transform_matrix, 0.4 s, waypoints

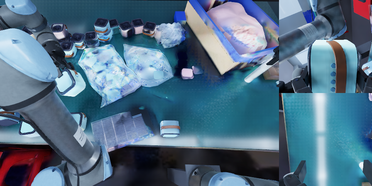R 379 -479 333, 0 0 -100, 100 0 0, 88. L 380 300 284, -81 -56 -16, 34 -23 -91, 71. Camera 78 -3 766, 45 2 -89, 3 -100 -1
right matrix: -0.002 1.000 0.003 0.379 1.000 0.002 0.000 -0.479 0.000 0.003 -1.000 0.333; gripper: 0.088
left matrix: -0.474 0.337 -0.814 0.380 0.798 -0.227 -0.559 0.300 -0.373 -0.914 -0.161 0.284; gripper: 0.071

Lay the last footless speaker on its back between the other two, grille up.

right matrix: -0.001 1.000 0.005 0.379 1.000 0.001 0.000 -0.479 0.000 0.005 -1.000 0.333
left matrix: -0.157 0.402 -0.902 0.298 0.978 -0.065 -0.200 0.401 -0.139 -0.913 -0.383 0.177; gripper: 0.045
